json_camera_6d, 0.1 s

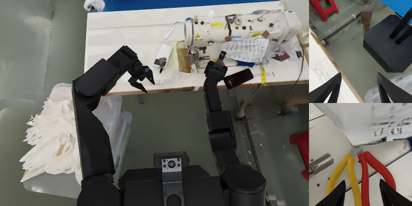R 335 -192 1247, 32 -36 88, 91 39 -17, 51. L -25 -76 1106, 58 65 49, -59 75 -30, 55. Camera 1108, -2 -37 -93
{"right": {"position": [0.335, -0.192, 1.247], "rotation": [0.275, -0.849, -0.452, 0.907, 0.385, -0.172], "gripper": 0.051}, "left": {"position": [-0.025, -0.076, 1.106], "rotation": [0.564, 0.120, -0.817, -0.590, 0.751, -0.297], "gripper": 0.055}}

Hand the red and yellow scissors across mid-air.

{"right": {"position": [0.330, -0.187, 1.253], "rotation": [0.287, -0.851, -0.440, 0.907, 0.389, -0.162], "gripper": 0.050}, "left": {"position": [-0.026, -0.076, 1.106], "rotation": [0.564, 0.120, -0.817, -0.590, 0.751, -0.297], "gripper": 0.056}}
